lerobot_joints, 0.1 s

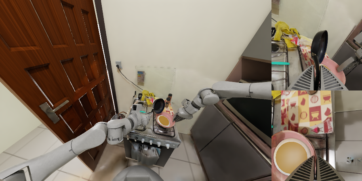R joints 68 -74 -145 -101 142 -38 -26, 484 -310 86, 21 24 -95, -20 -94 -28, 4. L joints 43 46 43 -139 -74 27 37, 470 -95 192, 66 -62 -43, -51 -78 37, 14. Base. Camera 51 25 665, 85 -1 -53, 0 -100 0
{"right_j1.pos": 67.9, "right_j2.pos": -74.0, "right_j3.pos": -145.2, "right_j4.pos": -101.3, "right_j5.pos": 142.0, "right_j6.pos": -38.0, "right_j7.pos": -25.8, "right_grip.pos": 3, "left_j1.pos": 42.7, "left_j2.pos": 46.3, "left_j3.pos": 42.6, "left_j4.pos": -139.4, "left_j5.pos": -74.1, "left_j6.pos": 26.8, "left_j7.pos": 36.9, "left_grip.pos": 11, "forward.pos": 0.0, "left.pos": 0.0, "turn_left.pos": 0.0}

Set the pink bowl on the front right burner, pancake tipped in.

{"right_j1.pos": 67.9, "right_j2.pos": -74.0, "right_j3.pos": -145.2, "right_j4.pos": -101.3, "right_j5.pos": 142.0, "right_j6.pos": -38.0, "right_j7.pos": -25.8, "right_grip.pos": 0, "left_j1.pos": 41.8, "left_j2.pos": 46.8, "left_j3.pos": 39.9, "left_j4.pos": -138.2, "left_j5.pos": -80.6, "left_j6.pos": 27.4, "left_j7.pos": 35.9, "left_grip.pos": 0, "forward.pos": 0.0, "left.pos": 0.0, "turn_left.pos": 0.0}
